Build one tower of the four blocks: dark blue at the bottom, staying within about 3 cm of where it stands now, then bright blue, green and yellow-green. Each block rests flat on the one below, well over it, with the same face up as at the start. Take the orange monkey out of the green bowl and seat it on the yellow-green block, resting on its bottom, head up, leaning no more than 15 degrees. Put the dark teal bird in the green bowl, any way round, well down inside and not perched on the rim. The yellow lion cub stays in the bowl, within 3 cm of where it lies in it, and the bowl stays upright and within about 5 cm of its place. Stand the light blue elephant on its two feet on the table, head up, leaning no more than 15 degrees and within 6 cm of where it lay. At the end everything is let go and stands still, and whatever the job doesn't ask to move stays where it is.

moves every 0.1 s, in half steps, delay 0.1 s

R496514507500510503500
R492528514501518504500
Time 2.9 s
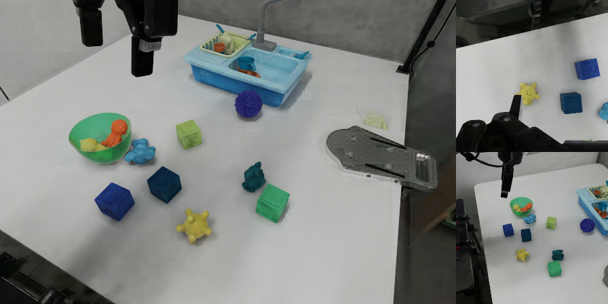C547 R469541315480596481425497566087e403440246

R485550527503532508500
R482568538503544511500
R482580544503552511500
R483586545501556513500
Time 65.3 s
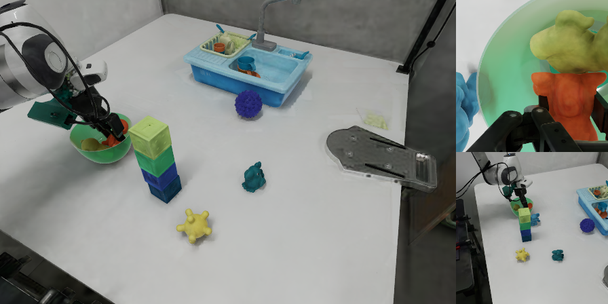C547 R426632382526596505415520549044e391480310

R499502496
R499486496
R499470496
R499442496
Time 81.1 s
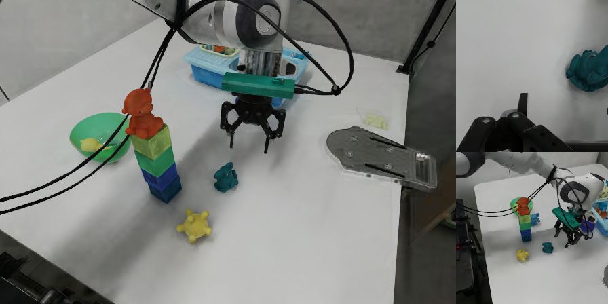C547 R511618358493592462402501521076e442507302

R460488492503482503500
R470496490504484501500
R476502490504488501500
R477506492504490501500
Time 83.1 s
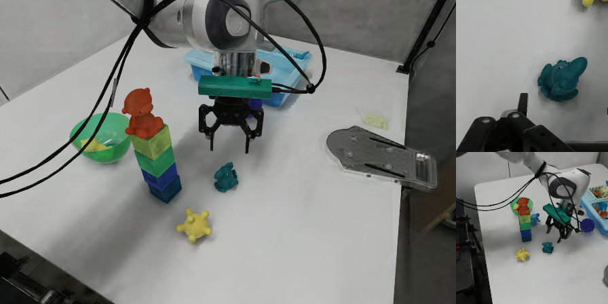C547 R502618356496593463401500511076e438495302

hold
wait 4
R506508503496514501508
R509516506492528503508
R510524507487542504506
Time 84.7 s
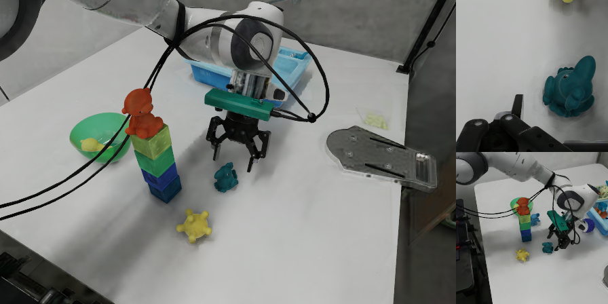C547 R502630352481588456409500541085e444515302

R482558490503508500500
R486542494503508500500
R487526499501508501500
R489512503501508501500
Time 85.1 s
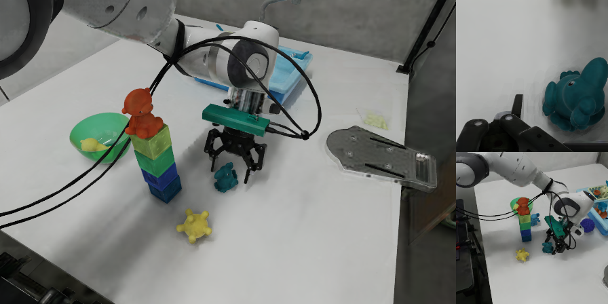C547 R501637350481588456409501541085e444517302

R492508506501506501500
R492508506501506501460
R492508506501506501460
R493506504500506500460
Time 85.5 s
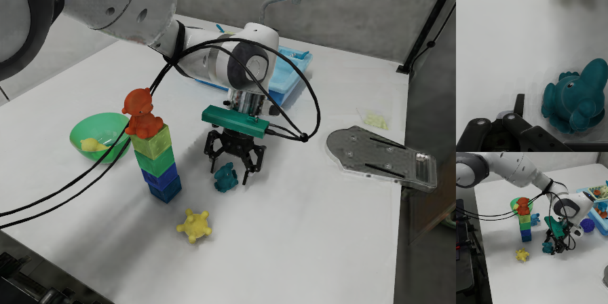C547 R501637350480588457409500542077e444517302

R497506503499504499460
R500504500499502499460
R503504500499500499460
R501504501499500499460
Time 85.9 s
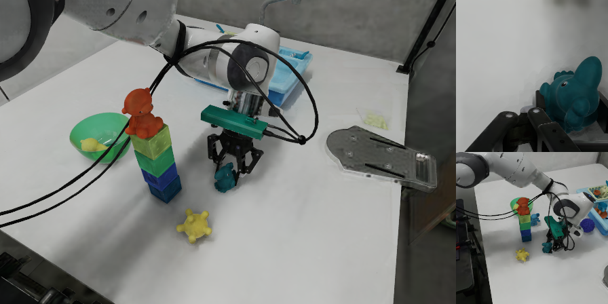C547 R500637350478588458411499545049e444517302

R501504501499498499460
R501504501499498499460
R500504500
R501504499
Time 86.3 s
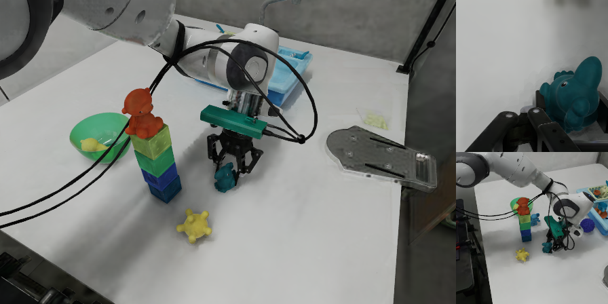C547 R500637351479588458410500544049e443517303

R501502499
hold
R501486499
R501470499
R499444504504502496490
R496420510508504494490
R480396526514510489490
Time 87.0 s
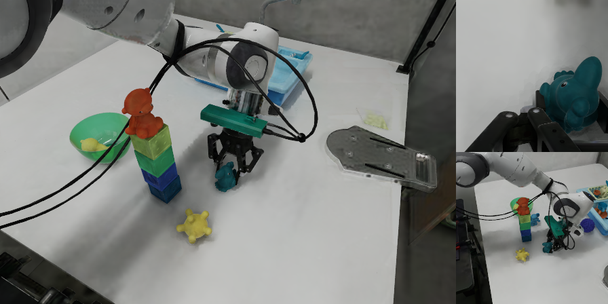C547 R501636352481589459410501544049e443514303

R462378536520512486490
R441376540521514484490
R427378537521514484490
R415390532520516486490
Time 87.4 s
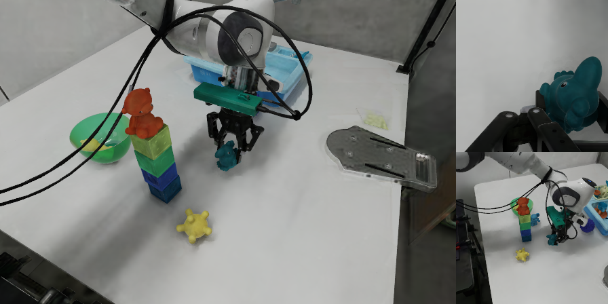C547 R500623362487594469413505550049e439501303

R412400526520514486490
R411412519520514486490
R412418518518514487490
R411424513518514487490
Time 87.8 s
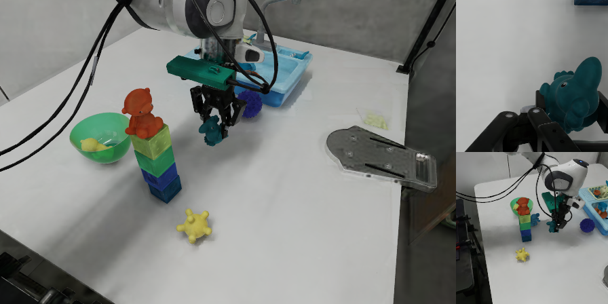C547 R491612370494598479418507556049e431487302

R410426515518512487490
R407432512520512486490
R402434510520512486490
R400440508520512486490
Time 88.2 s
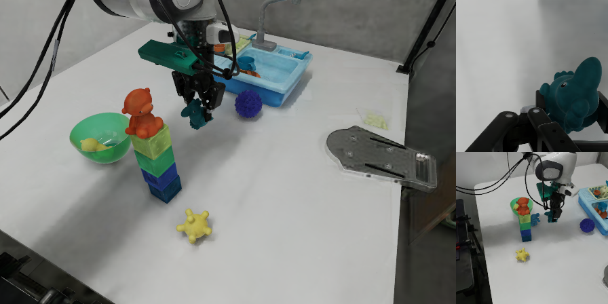C547 R481606378501599489422508562049e424478301

R398444503518512487490
R397450499518510487490
R397454496520510486490
R395462492518510484490
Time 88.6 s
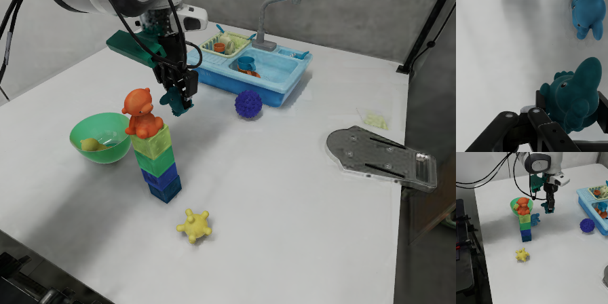C547 R469602384507600499427506568049e415471299

R394466488518510484490
R394476482517508483490
R394482479517508483490
R397490474517508483490
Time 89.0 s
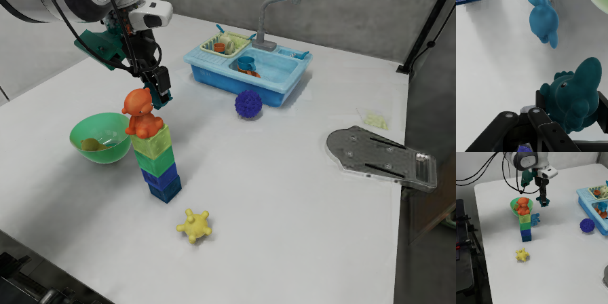C547 R455601388516598507432506574049e406467298

R397498471518508484490
R401506467518508484490
R404514464517508486490
R411526462517508486490
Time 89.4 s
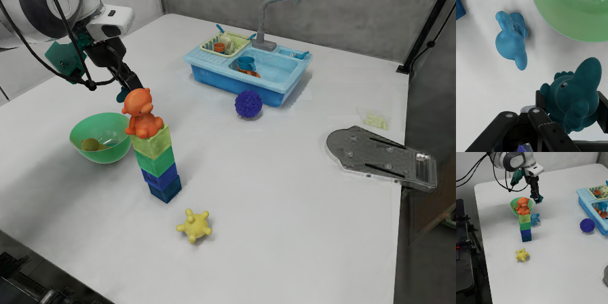C547 R442604388526595515438505578049e394466299

R416538465517508486490
R440532466513504490490
R453538468511504491490
R466538469511504491490
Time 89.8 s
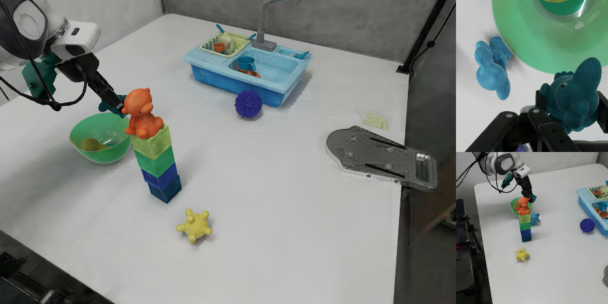C547 R432609387533592521442503581049e382469301

R472536472510504493490
R474528472507502496490
R477528475506500497490
R483524475
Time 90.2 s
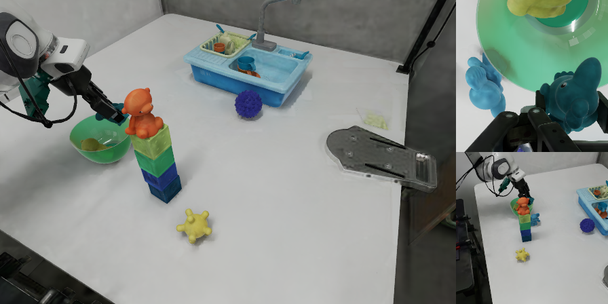C547 R429615386538589524443502582049e374474303

R487520473503500500490
R489518475
R487516476501502501490
R486516477
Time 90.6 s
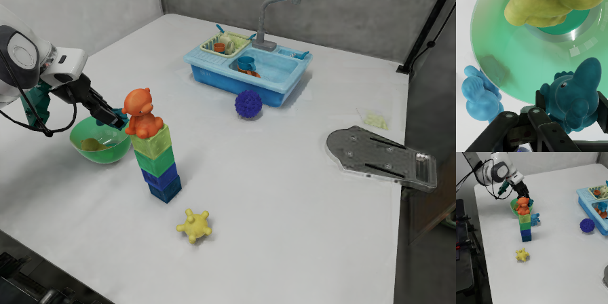C547 R429618385539588525444501583049e372478305

R484516479501502501490
R486514480
R487508482
R489502483
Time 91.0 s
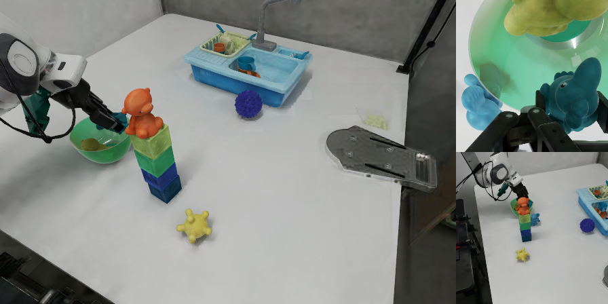C547 R428620385540588526445501583049e370480306

R490498485
R490496485
R491496483
R491496483
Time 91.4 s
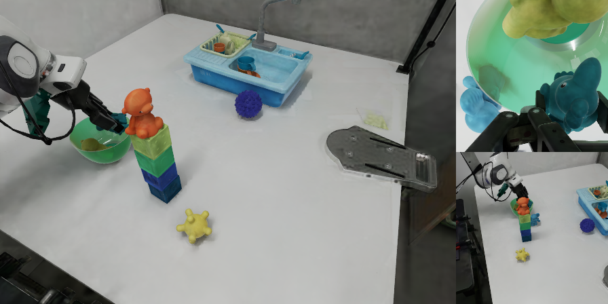C547 R428621385540588526444501583049e369481306

R491496483
R493494487
R493494493
R494494497
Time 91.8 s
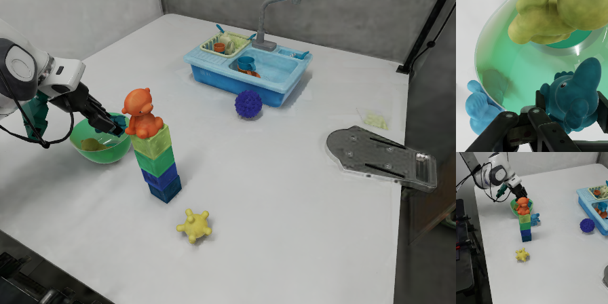C547 R428621383540588526445501583049e369480305

R496496499
hold
hold
hold
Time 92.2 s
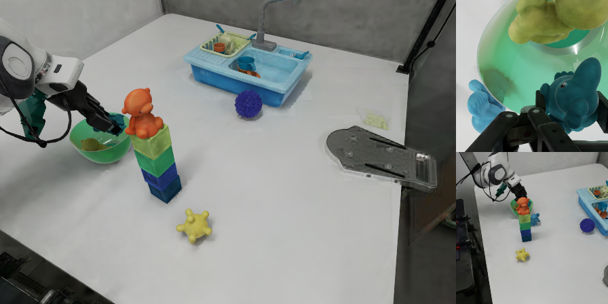C547 R427620383539588526445500583049e369479305

hold
hold
hold
R504502501
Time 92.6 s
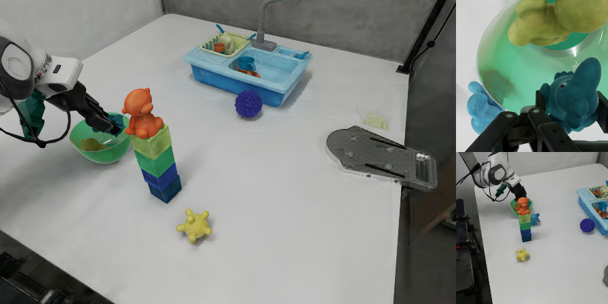C547 R427620382539588526444500583049e369479305

R504502501
R504502501
R504514501
R504528504
R503540506
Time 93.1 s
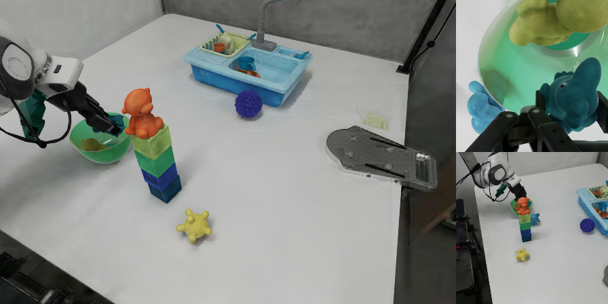C547 R427621382538589526444500583049e370479305

R504550510
R506554514
R506558520
R507544521
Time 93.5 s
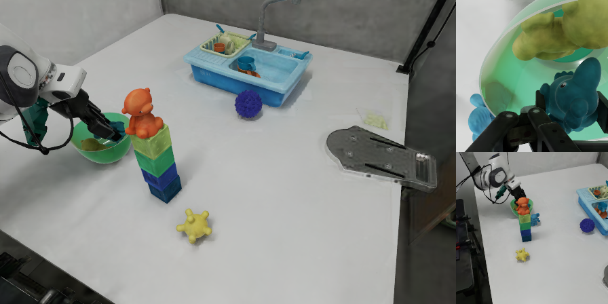C547 R427626381538589523445502583049e370482307

R507532521506498497490
R506520520506500497515
R504512518507500499515
R503510517507500499515
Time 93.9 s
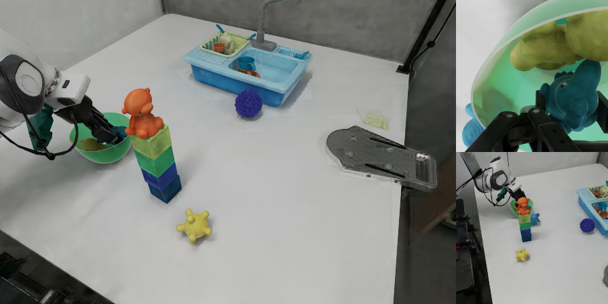C547 R427629381539589524444502583051e370485309

R502508516506500500510
R503510511
R503508508
R503506506
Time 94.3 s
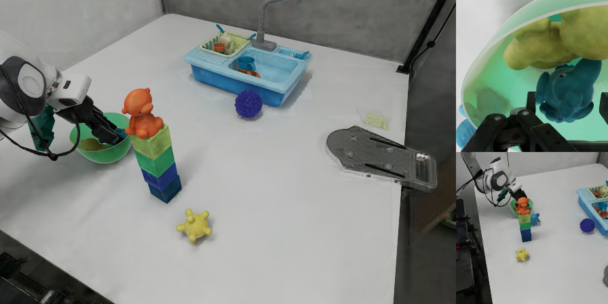C547 R427630383539589526444501583064e370487309

R500504503
hold
hold
hold
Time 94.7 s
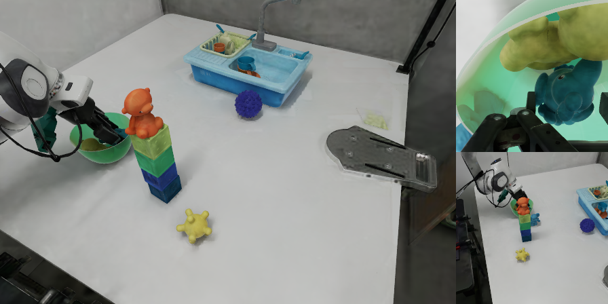C547 R428631384539588526444500583064e370488310

R491482494
R486468489
R474440480
R462416471
R457388461
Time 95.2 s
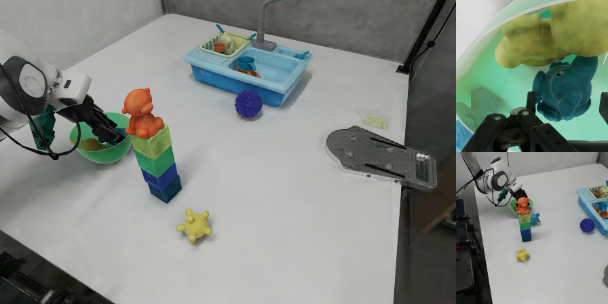C547 R426627385539588528444499583064e368484307

R456370451
R461366445494502500500
R466366441493502501500
R473384442490502501500
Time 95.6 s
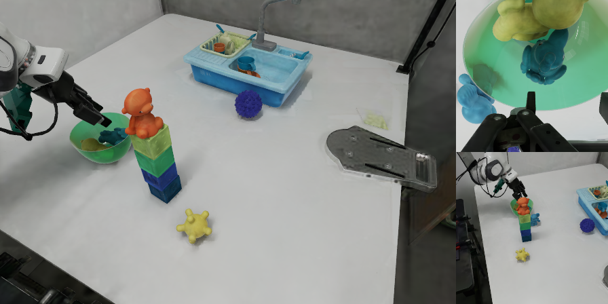C547 R421610384540587530444497583064e364474299

R476400445490502501500
R481434451489500503500
R487462456490498501500
R494482460490498501500
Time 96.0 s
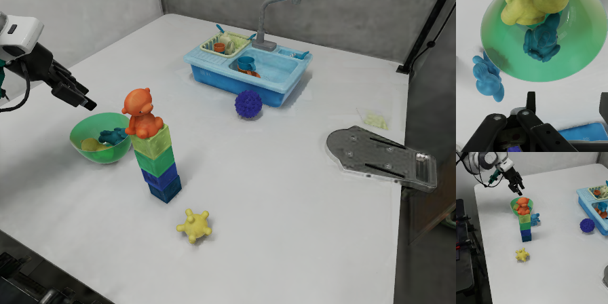C547 R418599382540587529445497584064e363465291

R498490465492498500500
R498492470492496500500
R497490475492496500500
R496490479493496501500
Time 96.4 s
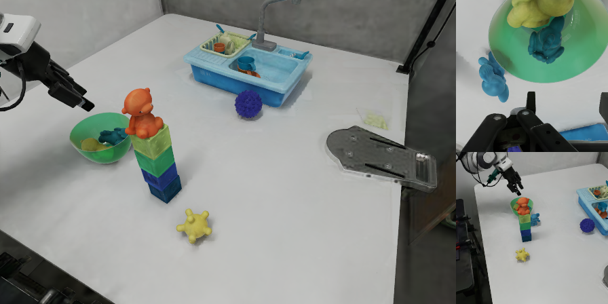C547 R419599379540587528445499584064e363463289

R496490484
R497492492
R499496496
hold
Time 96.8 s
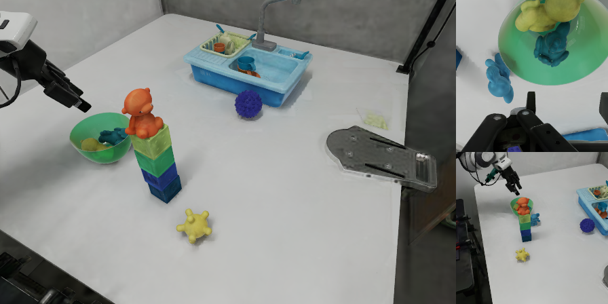C547 R418597377539588526444500583064e364461287

hold
R501504504
R501504504
R501504504
R501504504
R501504504
R501504504
R501504504
R501504504
R501504504
R501502504
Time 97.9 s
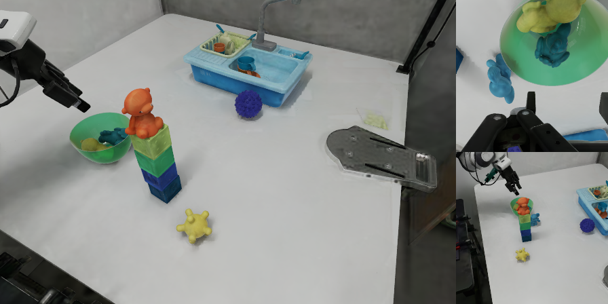C547 R418597377539589526444500583064e364461287

R500502506
R500500506
R500500506
hold
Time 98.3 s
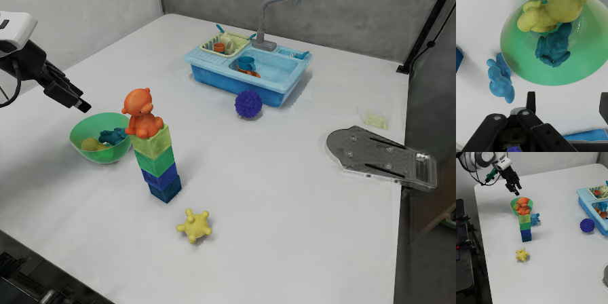C547 R418597377539588526444501583064e364461287

hold
hold
hold
hold
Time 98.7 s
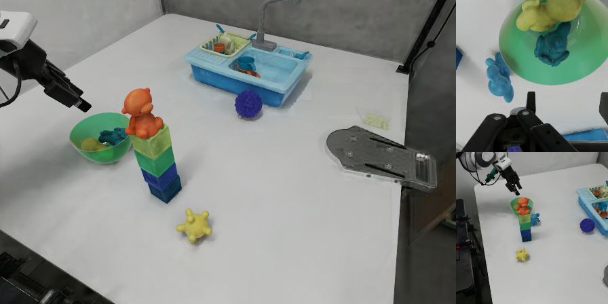C547 R418597377539588526444501583064e364461287

done
